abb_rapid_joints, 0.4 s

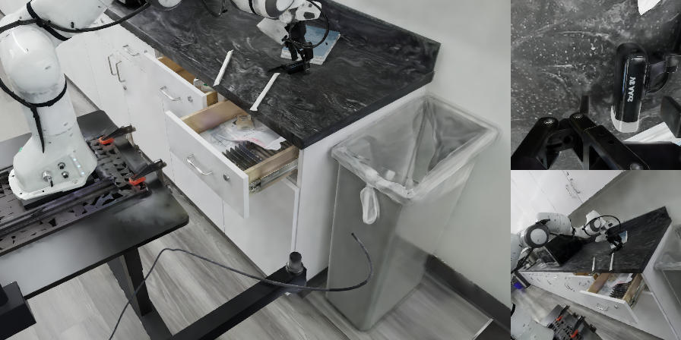R joints -6 56 11 -71 -19 136 17, 807 19 31, 22 -5 -97, 10 99 -3, 70. Camera -127 -1060 762, 43 63 -65, 82 -57 0
MoveAbsJ [-5.9,56.0,11.4,-70.9,-18.5,136.2,16.6], vmax, fine, tool0;
g_MoveTo 69.6;

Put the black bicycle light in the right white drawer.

MoveAbsJ [-6.1,58.6,11.9,-67.6,-18.4,136.6,14.4], vmax, fine, tool0;
g_MoveTo 69.9;
